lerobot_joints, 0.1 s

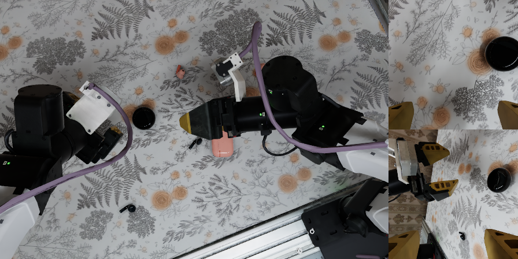R joints 24 75 31 15 -39 51, 266 -59 144, 33 86 -38, 18 -46 -87, 56. L joints -29 93 58 -20 9 34, 349 106 84, 42 -38 -82, -84 -51 -19, 73. Camera 133 -6 762, 18 -8 -98, -36 -93 1
{"right_j1.pos": 23.7, "right_j2.pos": 74.7, "right_j3.pos": 30.6, "right_j4.pos": 15.4, "right_j5.pos": -39.4, "right_j6.pos": 51.3, "right_grip.pos": 60, "left_j1.pos": -28.8, "left_j2.pos": 93.5, "left_j3.pos": 57.5, "left_j4.pos": -20.3, "left_j5.pos": 8.9, "left_j6.pos": 33.9, "left_grip.pos": 78}

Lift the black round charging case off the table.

{"right_j1.pos": 23.1, "right_j2.pos": 75.1, "right_j3.pos": 30.8, "right_j4.pos": 19.3, "right_j5.pos": -44.6, "right_j6.pos": 54.1, "right_grip.pos": 60, "left_j1.pos": -32.0, "left_j2.pos": 101.5, "left_j3.pos": 67.7, "left_j4.pos": -31.4, "left_j5.pos": 14.0, "left_j6.pos": 42.6, "left_grip.pos": 77}
